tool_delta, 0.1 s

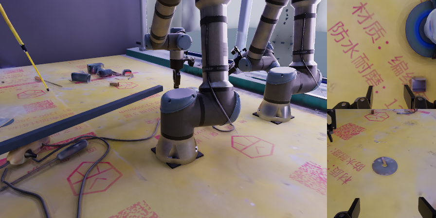R 348 375 1423, -76 62 21, 26 0 96, 87. L 73 411 1281, 0 100 -1, 6 -1 -100, 51. Camera 477, 0 39 92, 100 0 0

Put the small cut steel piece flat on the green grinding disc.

R500500500500500500501 L468557497500500498500
